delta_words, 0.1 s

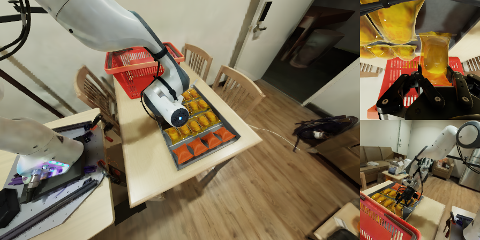R -114 475 488, -33 55 77, -92 0 -40, 52. Camera 575, 0 80 61, 100 1 0

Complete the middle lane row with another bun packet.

R right 7 down 14 near 25 tipnear 3 tipright 1 close 1
